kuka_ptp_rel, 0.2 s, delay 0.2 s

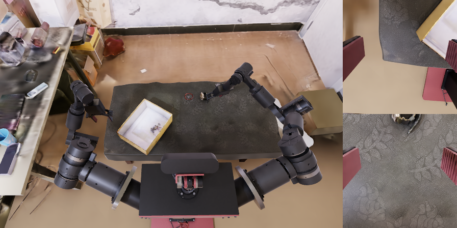R joints -52 55 77 -97 51 95 30, 576 -227 181, 30 14 -94, 29 -96 -5, 83. L joints 50 71 -97 -112 -48 142 -50, 383 467 245, 2 -2 -100, 4 -100 2, 86. Camera -170 39 1327, 48 2 -88, -1 -100 -2

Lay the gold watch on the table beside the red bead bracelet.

R: PTP_REL {A1 -0.21, A2 -0.66, A3 -0.07, A4 -2.45, A5 0.30, A6 1.87, A7 1.37}
R: GRIP(85.6)
